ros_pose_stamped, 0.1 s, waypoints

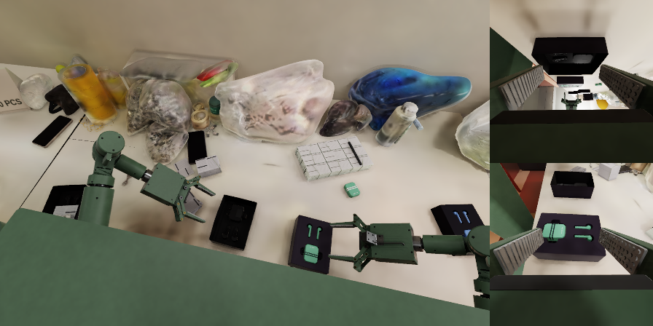R 341 -208 91, 3 77 -64, 100 -2 2, 85. L 364 185 98, -4 -76 -64, 100 -6 0, 85. Base. Head 12 58. Camera 116 12 828, 52 11 -85, 20 -98 0
right_pose: {position: {x: 0.3412, y: -0.2081, z: 0.0906}, orientation: {x: -0.645, y: -0.636, z: -0.309, w: 0.289}}
right_gripper: {position: 0.0852}
left_pose: {position: {x: 0.3645, y: 0.1848, z: 0.0980}, orientation: {x: 0.659, y: 0.623, z: -0.307, w: 0.289}}
left_gripper: {position: 0.0852}
base: {forward: 0.0000, left: 0.0000, turn_left: 0.000}
head: {pan: 0.210, tilt: 1.013}

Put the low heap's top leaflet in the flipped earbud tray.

right_pose: {position: {x: 0.3398, y: -0.2431, z: 0.0793}, orientation: {x: -0.655, y: -0.626, z: -0.308, w: 0.292}}
left_pose: {position: {x: 0.3641, y: 0.1848, z: 0.0977}, orientation: {x: 0.660, y: 0.622, z: -0.304, w: 0.291}}
head: {pan: 0.207, tilt: 1.011}
